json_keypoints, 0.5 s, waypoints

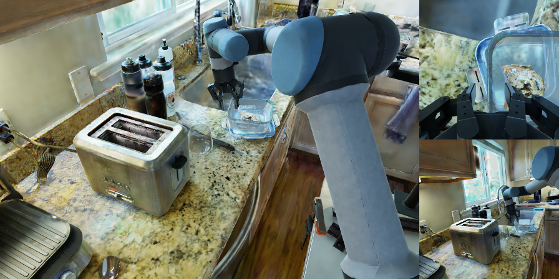R 602 -458 80, -20 -5 -98, -95 -23 21, 42. Camera 279 372 628, 34 -70 -63, -90 -44 0
{"arm": {"points": [625.8, -452.3, 197.8, 631.0, -450.6, 74.0, 572.1, -465.1, 86.9]}}

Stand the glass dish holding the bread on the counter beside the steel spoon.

{"arm": {"points": [620.3, -458.0, 177.1, 625.4, -455.9, 53.2, 566.1, -470.5, 66.3]}}
